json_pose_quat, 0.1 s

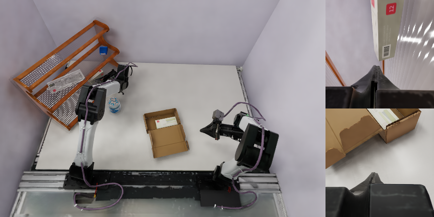R 233 -237 86, 30 91 -29, 95 -31 0, 0. L 543 334 71, 55 76 -34, -21 -27 -94, 0. Camera -184 1 969, 52 -4 -85, 0 -100 5
{"right": {"position": [0.233, -0.237, 0.086], "rotation": [0.349, -0.651, -0.472, -0.481], "gripper": 0.000}, "left": {"position": [0.543, 0.334, 0.071], "rotation": [0.547, -0.778, 0.256, -0.172], "gripper": 0.000}}

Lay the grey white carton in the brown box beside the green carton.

{"right": {"position": [0.233, -0.236, 0.086]}, "left": {"position": [0.545, 0.343, 0.073], "rotation": [0.547, -0.778, 0.254, -0.173]}}
